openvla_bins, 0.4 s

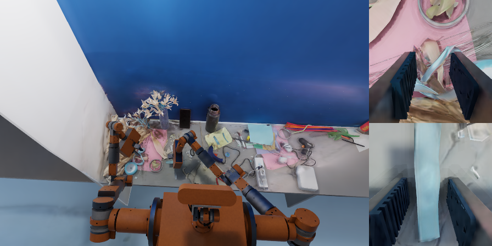R -66 256 1334, -19 55 82, -5 -84 55, 32. L -290 187 1283, 40 61 68, -34 79 -51, 29. Camera 1273, -1 -55 -84

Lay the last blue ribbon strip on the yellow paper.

128 130 130 128 128 128 91 128 128 128 128 128 128 83
